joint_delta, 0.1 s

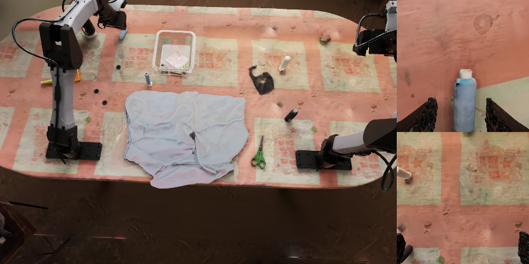R joints -14 77 99 -84 -6 -12, 275 -514 306, 47 -1 -88, -1 -100 1, 94. L joints -10 143 129 -55 2 3, 559 363 49, 34 -10 -94, -24 -97 2, 43. Camera -266 -6 962, 35 1 -94, 4 -100 0

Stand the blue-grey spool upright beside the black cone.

L496523494499493498501
